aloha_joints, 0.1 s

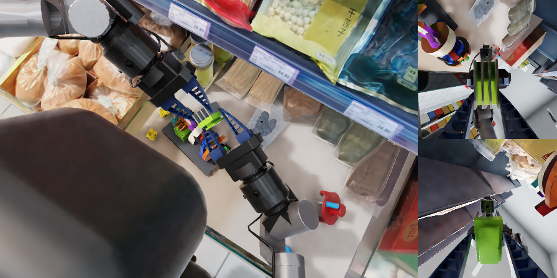R joints -11 -27 27 -83 -148 52 -74, 351 29 224, 35 90 26, -66 44 -61, 49. L joints -51 73 -52 -110 126 45 24, 340 53 248, 3 -80 -60, 66 -43 61, 36. Camera 112 -112 886, 28 18 -94, 54 -84 0
[-0.895, 1.279, -0.911, -1.925, 2.191, 0.794, 0.416, 0.35, -0.192, -0.465, 0.478, -1.454, -2.585, 0.908, -1.300, 0.48]

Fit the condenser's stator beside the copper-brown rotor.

[-0.895, 1.279, -0.911, -1.925, 2.191, 0.794, 0.416, 0.00, -0.186, -0.471, 0.474, -1.453, -2.585, 0.919, -1.302, 0.48]
